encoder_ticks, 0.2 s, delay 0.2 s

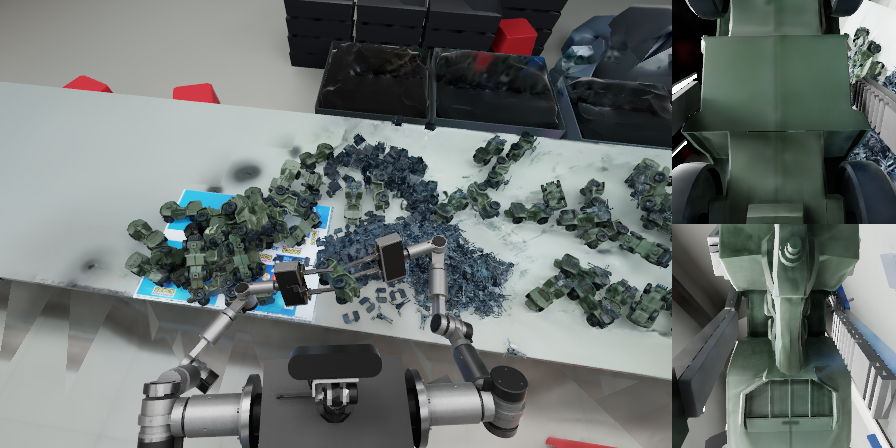R joints 147 -91 -66 -32 63 116 19, 435 -81 290, -26 96 -9, -39 -19 -90, 45. L joints -107 -84 127 -72 58 -60 -8, 405 -10 286, -1 -98 19, -39 -17 -90, 75. Camera -105 9 1384, 55 -3 -83, -4 -100 1
3717,1012,1295,1682,2762,3370,2261,45,832,1089,3498,1227,2708,1370,1961,75

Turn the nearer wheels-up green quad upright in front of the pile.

3688,971,1295,1662,2767,3354,2262,32,832,1089,3498,1227,2708,1370,1961,32
